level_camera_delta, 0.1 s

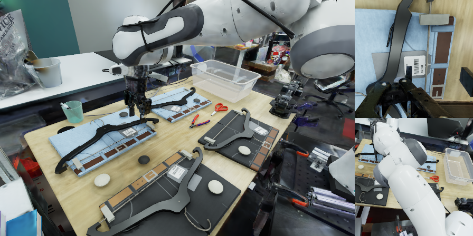R -131 390 557, -2 99 -14, 72 -8 -69, 67. Camera 481, 4 56 83, 100 -7 0

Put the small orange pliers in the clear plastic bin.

R554499515503499500499
